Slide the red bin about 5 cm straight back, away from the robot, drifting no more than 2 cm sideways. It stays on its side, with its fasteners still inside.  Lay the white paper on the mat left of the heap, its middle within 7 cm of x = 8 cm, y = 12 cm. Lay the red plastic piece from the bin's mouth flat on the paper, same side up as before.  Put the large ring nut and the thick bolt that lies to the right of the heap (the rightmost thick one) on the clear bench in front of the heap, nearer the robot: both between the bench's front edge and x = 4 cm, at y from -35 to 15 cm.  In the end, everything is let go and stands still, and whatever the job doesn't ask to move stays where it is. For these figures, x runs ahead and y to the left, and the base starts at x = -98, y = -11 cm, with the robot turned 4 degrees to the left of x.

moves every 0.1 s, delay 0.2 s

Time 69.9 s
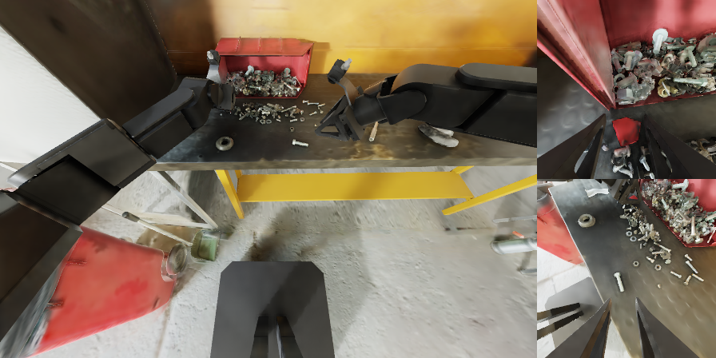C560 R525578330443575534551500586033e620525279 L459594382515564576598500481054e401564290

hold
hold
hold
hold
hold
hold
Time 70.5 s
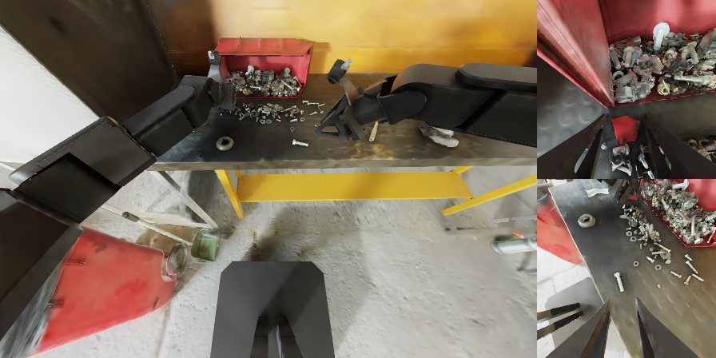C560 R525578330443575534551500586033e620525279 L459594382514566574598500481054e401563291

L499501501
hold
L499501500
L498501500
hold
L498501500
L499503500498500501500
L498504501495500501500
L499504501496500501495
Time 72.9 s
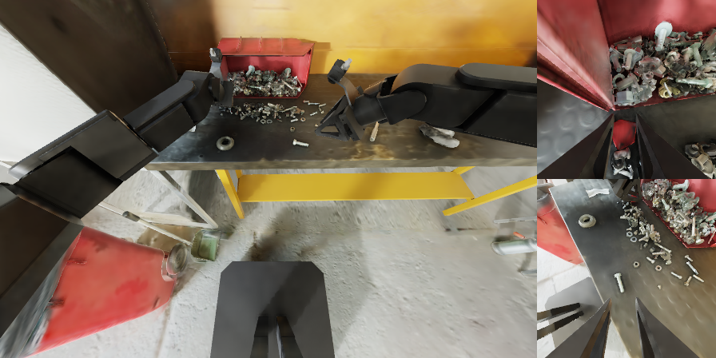C560 R525578330443575534551500586033e620525279 L460594384514568572598500480031e402562292

L495483489507499499500
L491474481506499499500
L492471481506501499500
L496468486507501499500
L500473493506501499500
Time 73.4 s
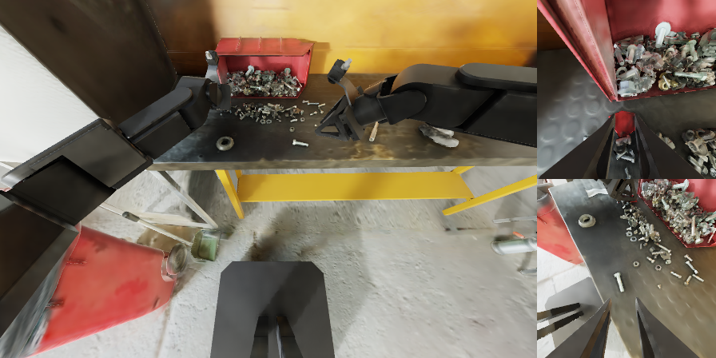C560 R525578330443575534551500586033e620525279 L458593379513566574599500483027e399563290

L501481497504501499500
L498485500504500499500
L498485501504501499500
L499486500504501499500
L497485501504500499500
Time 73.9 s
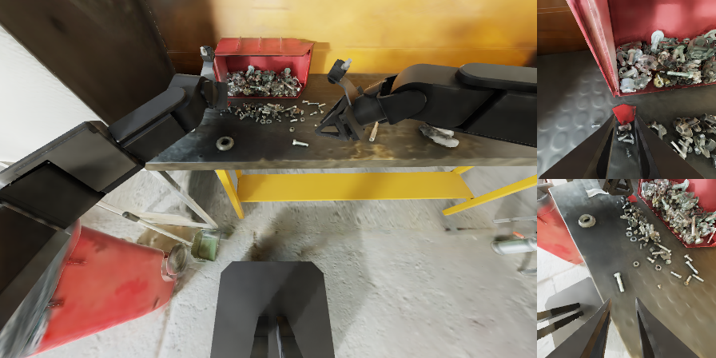C560 R525578330443575534551500586033e620525279 L457589376513564576599500483027e396563288

L498489500
L500493500
L500495500
L500497501
L499498501
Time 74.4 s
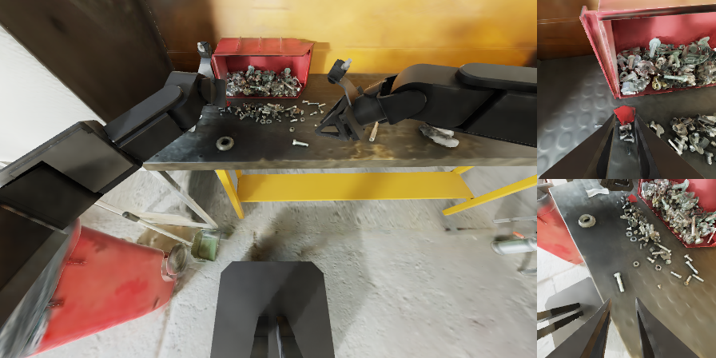C560 R525578330443575534551500586033e620525279 L457586376514562577598500482027e396562287

hold
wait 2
L499503504498502501514
L499507508495504501513
L496512511493503501519
L493511514494501502513
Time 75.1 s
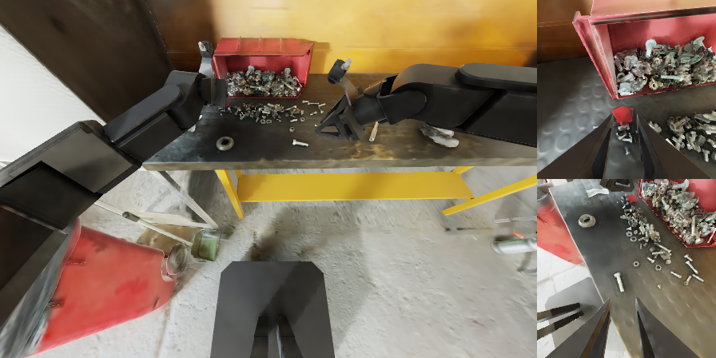C560 R525578330443575534551500586033e620525279 L458587376517563576598500479036e396562288

L497511513494501502507
L500512510495502501500
L504509507497501500500
L503508505
L505507505499501500500
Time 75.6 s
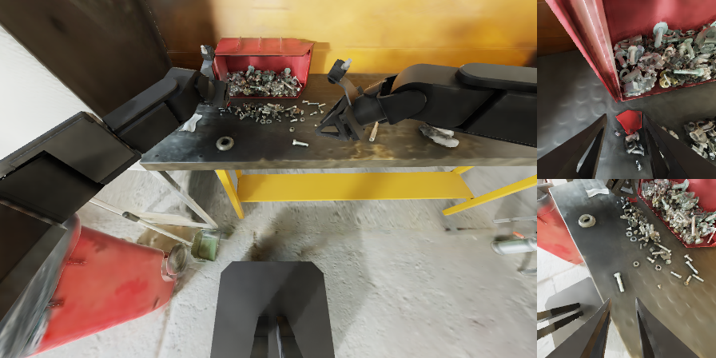C560 R525578330443575534551500586033e620525279 L455592380518569570597500475051e396560289

L506509503
L505510502
L506511501
L505510501
L506510500
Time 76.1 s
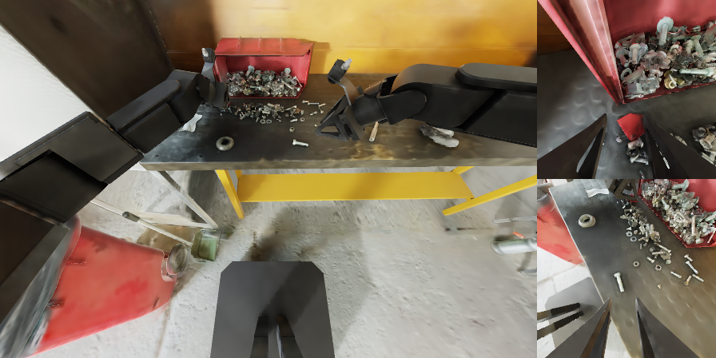C560 R525578330443575534551500586033e620525279 L455594382518569571597501474051e397560290

L506509500
L506509499
L506508499
L505508499
L506508499
L505508499
L504507499
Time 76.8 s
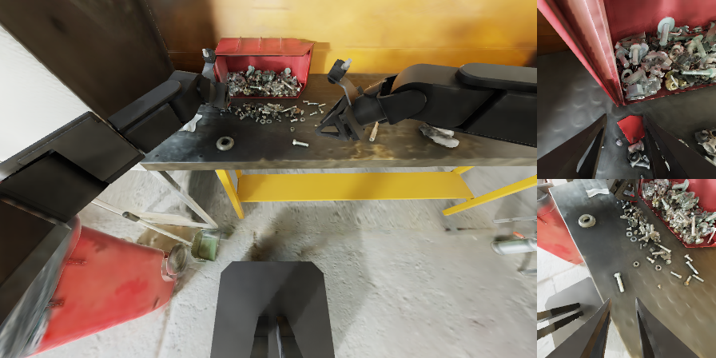C560 R525578330443575534551500586033e620525279 L456594382518568571597500475051e397560290

L503507499
L503507499
L503507499
L503507499
L503507499
L503507499
L503507499
L503507499
L503507499
L503501498
L503495498
L506493498
L508491498
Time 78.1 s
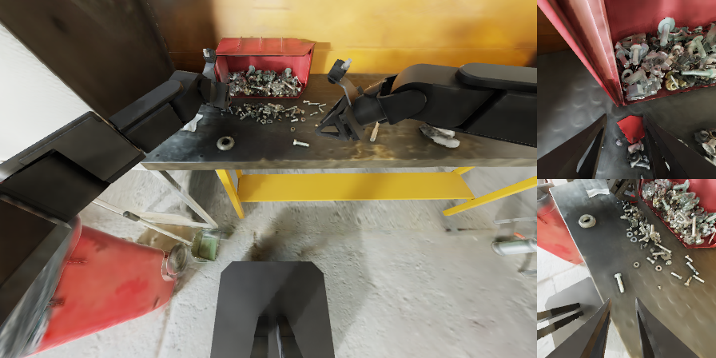C560 R525578330443575534551500586033e620525279 L456594382518569570597500475051e398560290

L508497498
L508500499
L508501499
L508502499
L508504498
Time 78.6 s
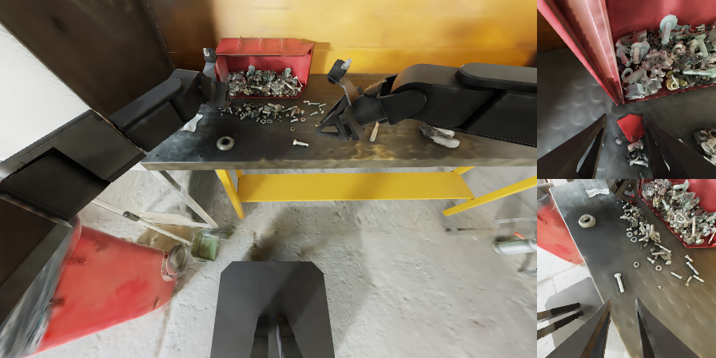C560 R525578330443575534551500586033e620525279 L456594382517570569597500476051e398560291

L506506498
L504506498
L501505499
L501505499
L501505499
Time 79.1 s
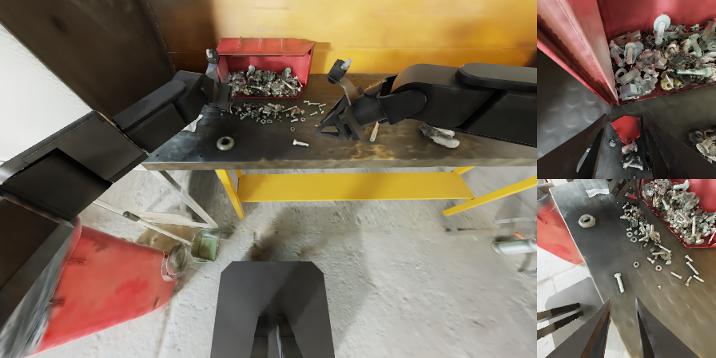C560 R525578330443575534551500586033e620525279 L458595382519569570597500474051e399561291

L501505499
L501505499
L501505498
L501504498
L501505498
L501504499
L501504499
L500504499
L500504499
L500504499
L500504498498500500495
L500504499498500500495
L500504499499500501492
L501504498499500501492
L502504497499501500492
L502504497498501500492
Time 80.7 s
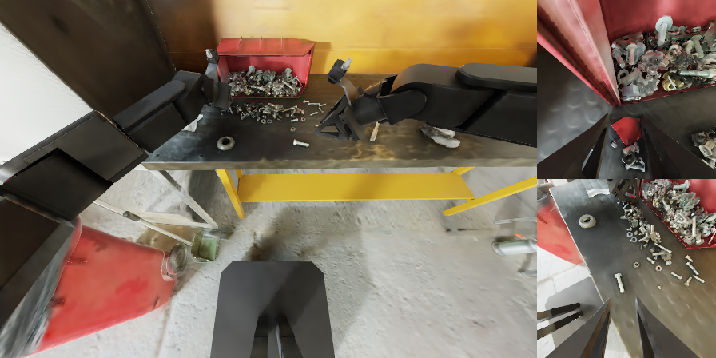C560 R525578330443575534551500586033e620525279 L458595383518569570597500475041e399561291

L501504497498500500492
L500504498499500500494
L500504498499500500495
L499504497
L499504497
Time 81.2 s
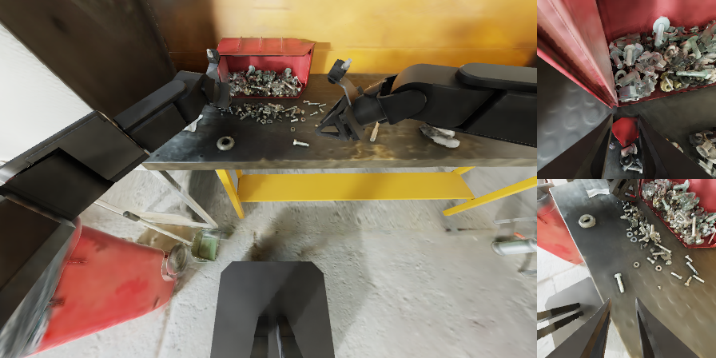C560 R525578330443575534551500586033e620525279 L458594383519569570597500474034e399561291

L500504497
L499504497
L499499498500500500500
L499494500502500500500
L499489499504500499500
L498484499506500499500
L494477492505499499500
L490470485504498500500
L490467487505499500500
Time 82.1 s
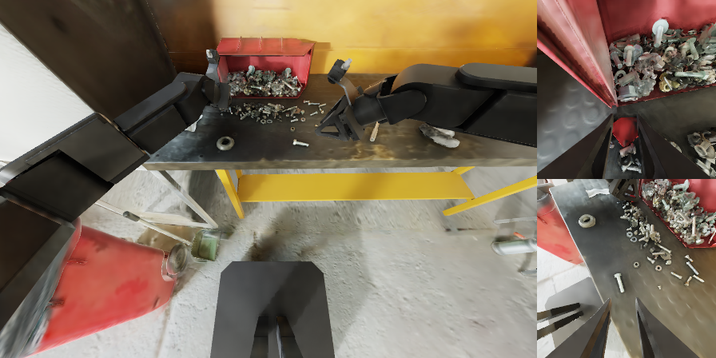C560 R525578330443575534551500586033e620525279 L458594381518568571597499476032e398561290

L494466493506500499500
L498469500506500499500
L498474503506500499500
L497476505506500499500
L496477506506500499500
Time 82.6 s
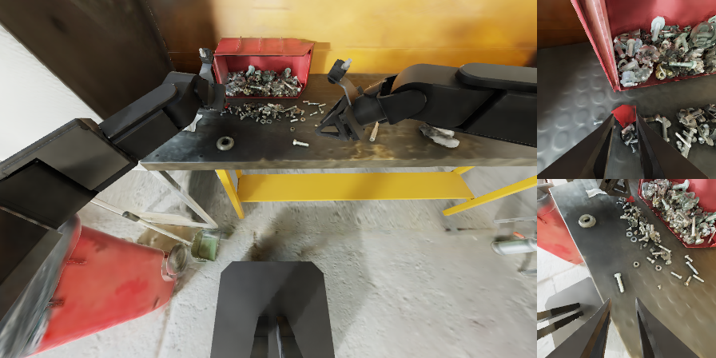C560 R525578330443575534551500586033e620525279 L456591375517569570597499477031e394561287

L496477506506500500500
L496477506505500500500
L497480505504500499500
L499485504504500499500
L500489503
L500495501
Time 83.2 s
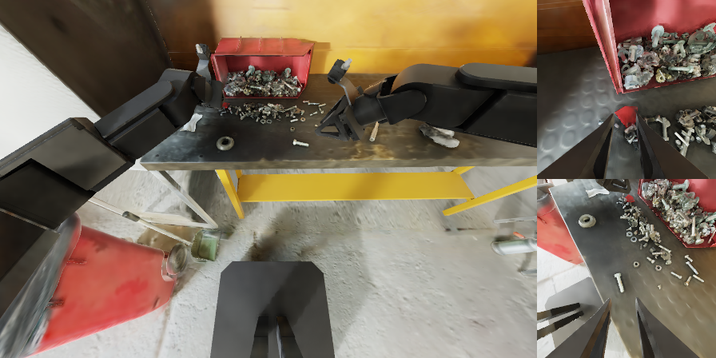C560 R525578330443575534551500586033e620525279 L455587376517566573597500477031e393560287

L500496501
L499497501
hold
hold
hold
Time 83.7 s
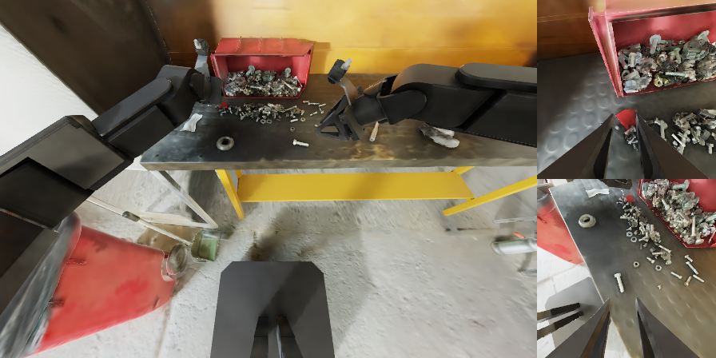C560 R525578330443575534551500586033e620525279 L455586376517566574597500477031e393559288

hold
L502506501494501502511
L504513502488502503511
L503517506487501503516
L504521505488501503510
L505519503491501502505
L503515503496500501500
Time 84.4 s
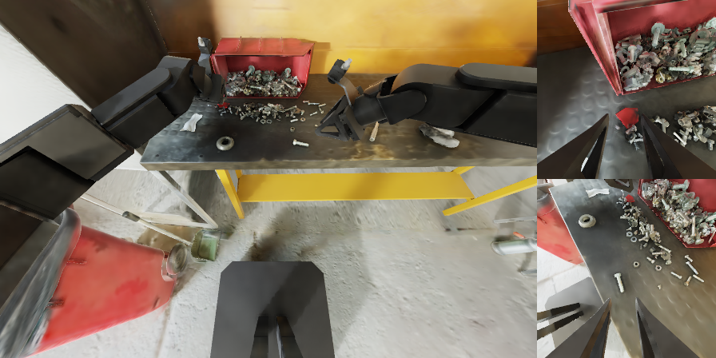C560 R525578330443575534551500586033e620525279 L456589377517576563596500474050e395557290

L503514502
L503515500
L504517499
L504518499
L505517498497500500500
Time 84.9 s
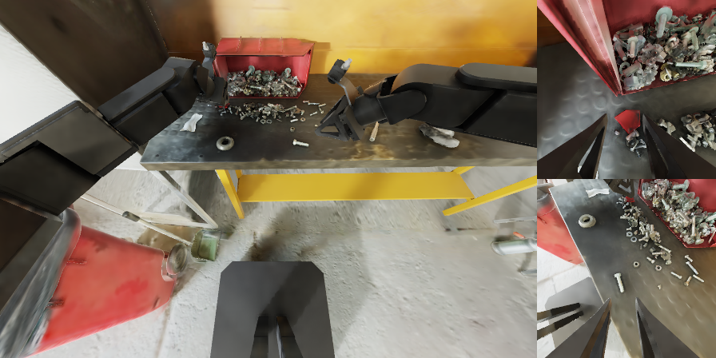C560 R525578330443575534551500586033e620525279 L455591378516577562597501474050e396556291

L504518497497500500500
L504518497497500500500
L504517496496500500500
L504515496497500500500
L505514496
